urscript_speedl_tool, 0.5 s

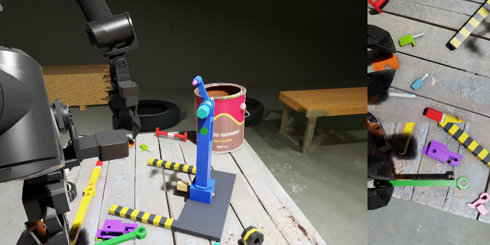R -204 404 335, 2 100 1, 40 0 -92, 10. L -185 424 810, 5 100 -6, -91 2 -41, 30. Camera 467, 0 41 91, 100 0 0

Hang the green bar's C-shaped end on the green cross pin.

speedl(in_tool([0.000, 0.000, 0.000, 0.00, 0.00, 0.00]), a=5) # right
rq_move(255) # right
speedl(in_tool([-0.040, -0.003, -0.010, -0.02, -0.10, 0.00]), a=5) # left
rq_move(172) # left
